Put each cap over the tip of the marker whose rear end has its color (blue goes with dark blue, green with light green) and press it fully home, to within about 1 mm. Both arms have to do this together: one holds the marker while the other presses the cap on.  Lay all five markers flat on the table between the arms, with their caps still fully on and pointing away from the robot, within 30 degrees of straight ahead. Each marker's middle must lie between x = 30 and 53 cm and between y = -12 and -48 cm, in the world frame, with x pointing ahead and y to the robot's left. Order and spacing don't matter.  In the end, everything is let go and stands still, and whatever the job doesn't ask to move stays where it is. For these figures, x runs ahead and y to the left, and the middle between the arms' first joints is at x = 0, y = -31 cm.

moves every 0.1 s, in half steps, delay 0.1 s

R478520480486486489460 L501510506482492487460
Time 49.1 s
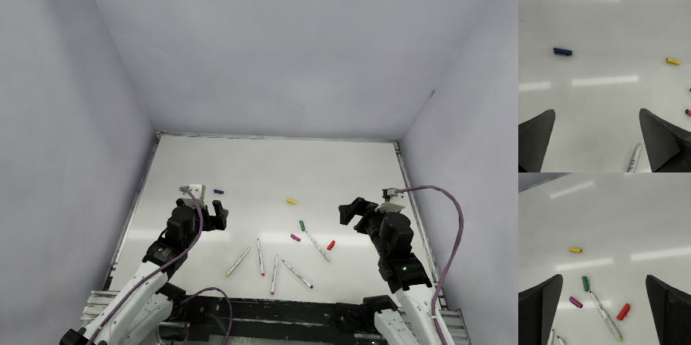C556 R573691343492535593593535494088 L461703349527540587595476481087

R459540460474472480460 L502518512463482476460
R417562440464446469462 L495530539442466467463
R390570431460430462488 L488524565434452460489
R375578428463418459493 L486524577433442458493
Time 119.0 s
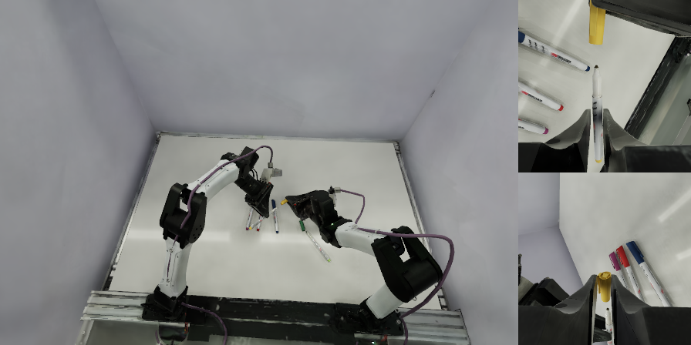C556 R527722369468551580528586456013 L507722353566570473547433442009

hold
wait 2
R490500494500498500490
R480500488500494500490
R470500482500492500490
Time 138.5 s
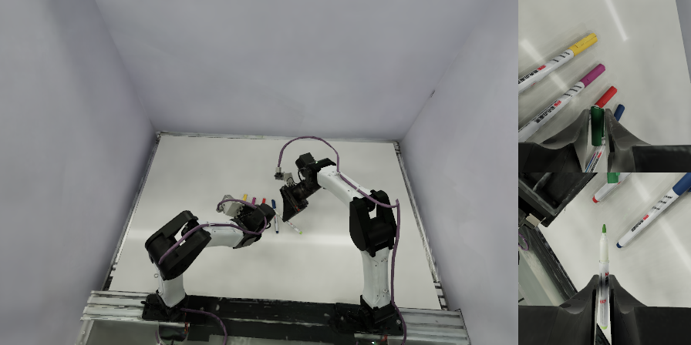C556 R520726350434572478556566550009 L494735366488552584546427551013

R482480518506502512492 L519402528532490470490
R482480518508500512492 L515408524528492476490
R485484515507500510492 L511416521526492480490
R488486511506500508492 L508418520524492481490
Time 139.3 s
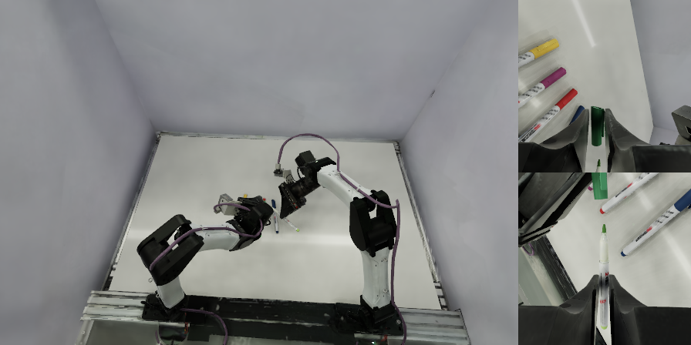C556 R518724352431569480553568552009 L497723369490540591533415541013

L503506501
L502506499
L502506499
L503506501
L503506501
L502506499
L503504501
L502504499
L503504501
L504504503
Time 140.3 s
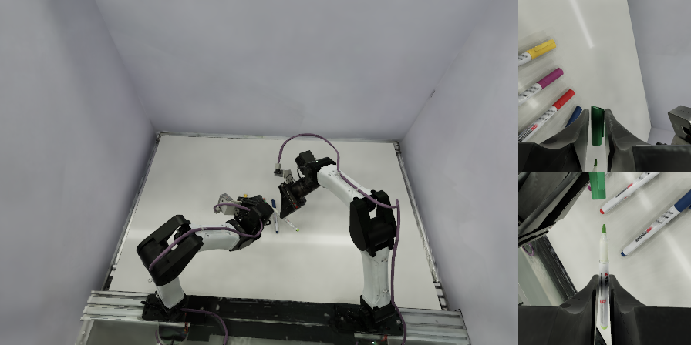C556 R518724352431569480552568552009 L497723369490540591533415541013

L506504503
L505506502
L503508501
L500510500
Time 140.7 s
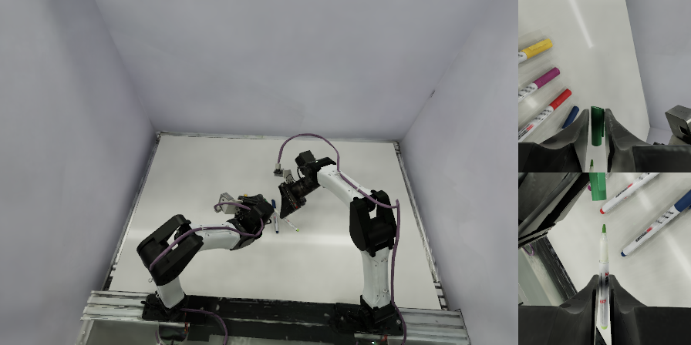C556 R518724352431569480552568552009 L497722370490540591533415541013

L500510500
L500508500
L502508499
L502506499
hold
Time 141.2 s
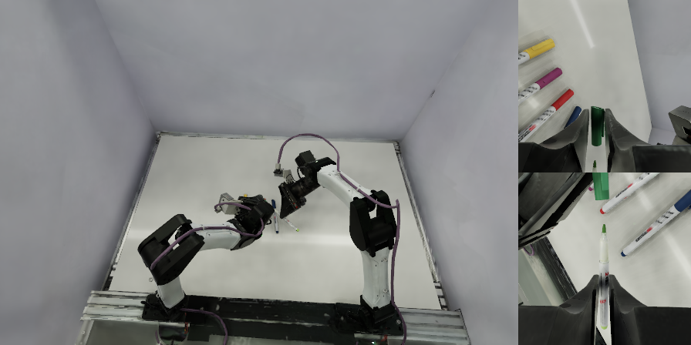C556 R518724352431569480552568552009 L497723370490541591533415542013

hold
hold
hold
hold
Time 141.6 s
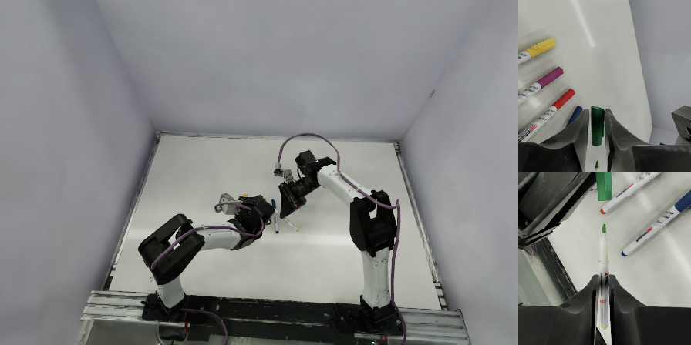C556 R518723352430569480552568552009 L497723370490541591534416542013

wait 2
L500494500
L501490502
L501490502
L501490502
L500492500
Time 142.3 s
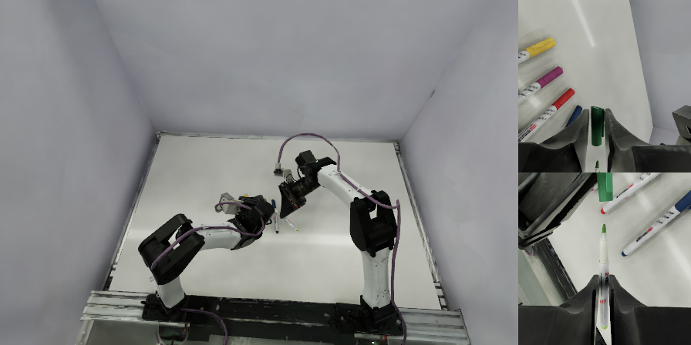C556 R518723352430569480552568552009 L498723370490541591534416542013

L500492500
L500492500
L500492500
L500492500
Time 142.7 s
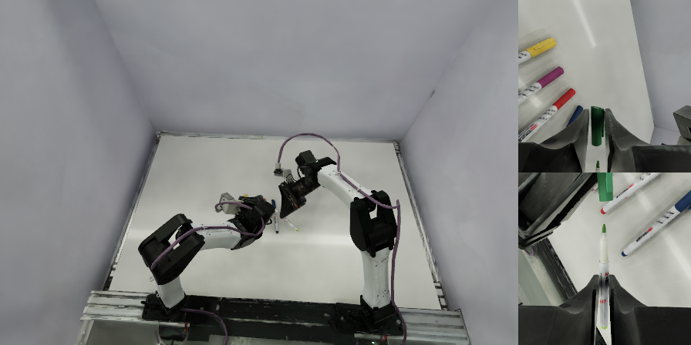C556 R518723352430569480552568552009 L497723370490542590534416543013

L500492500
L500492500
L501492502
L500492500
L500492500
L500494500
hold
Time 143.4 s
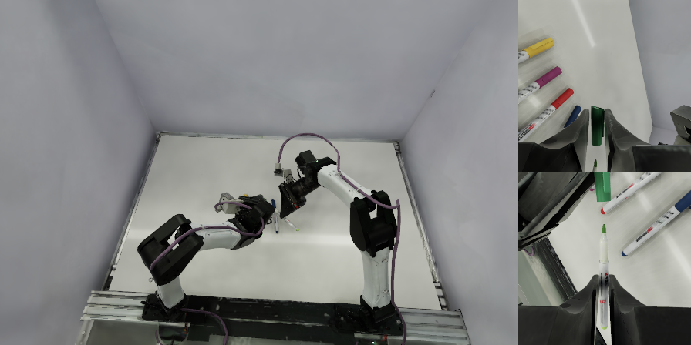C556 R518723352430569480552568552009 L498722370490541591533416542013

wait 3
L500504500
L498506501
L498506501
L500506500
L499504498
L499506498
L500504500
L499504498
L500504500
L500504500
L500504500
L500504500
L500504500
L499504498
L499506498
L497506499
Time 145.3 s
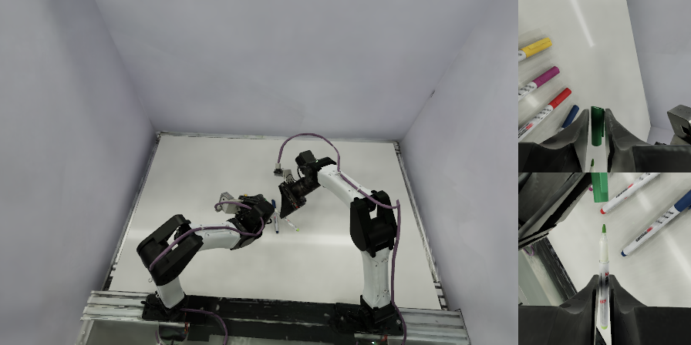C556 R518723352431569480553567552009 L498722370490541591533415542013

L497506499
L497508499
L499508498
L499508498
L496508497
L497506499
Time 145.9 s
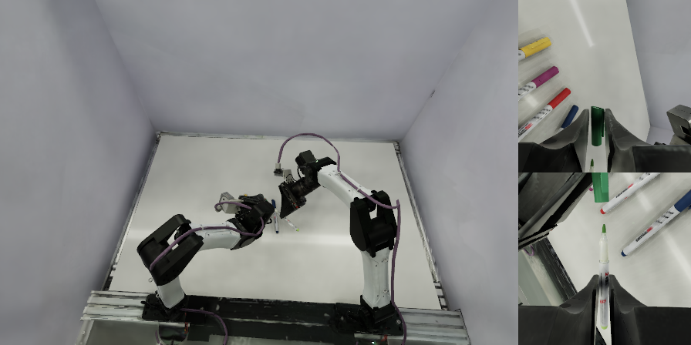C556 R518723352431569480553567552009 L498722370490541591533415542013

L497504499
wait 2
L498504496
L498506496
L498506496
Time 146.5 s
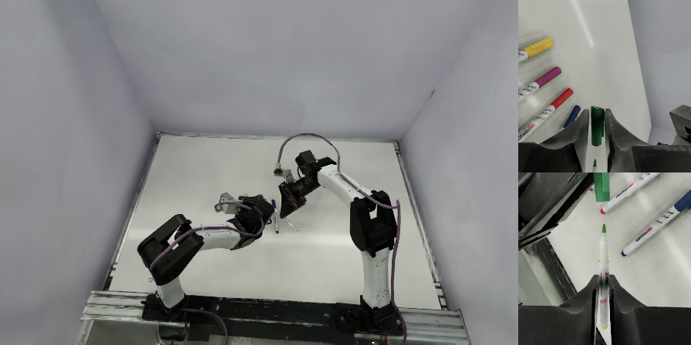C556 R518723352431569480553567552009 L497723370490541591534416542013

hold
hold
hold
hold
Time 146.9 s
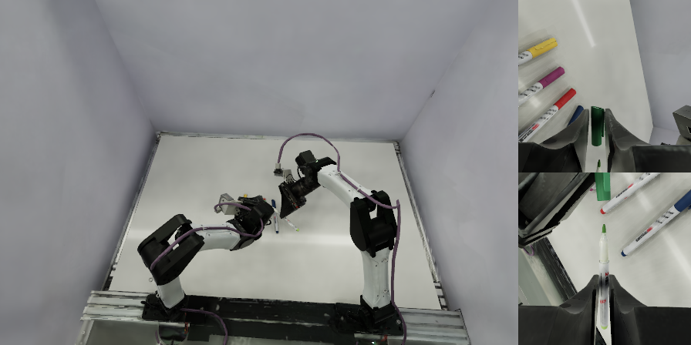C556 R518723352431569480553567552009 L497723369490541591534416542013

L501496502
L501494502
L501494502
L501496502
L501494502
L501494502
L501494502
L501496502
L503496501
L503494501
L503496501
L501496502
L501494502
L502494504
L504494503
L504492503
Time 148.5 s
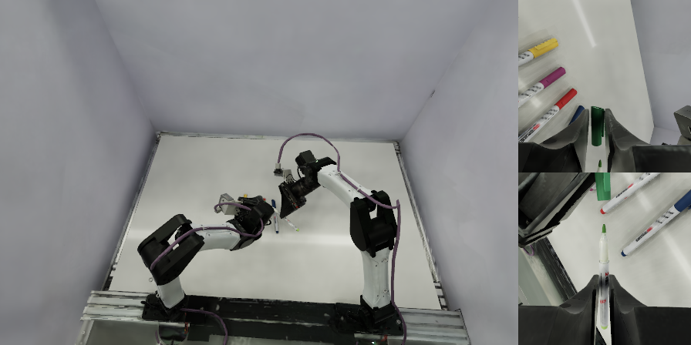C556 R518723352431569480553567552009 L497723370490541590534416542013

L504494503
L501496502
hold
hold
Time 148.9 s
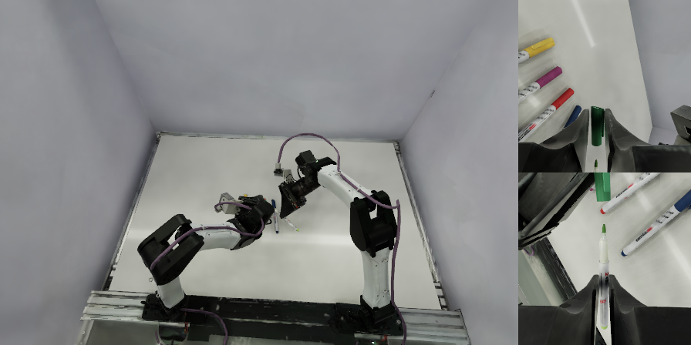C556 R518723352431569480553567552009 L497723370490541591534416542013

hold
L510498493500502500490
L518498486500506500490
L526498480500508500490
L530498475502510499490
L534498474502510499490
L532498474502510499490
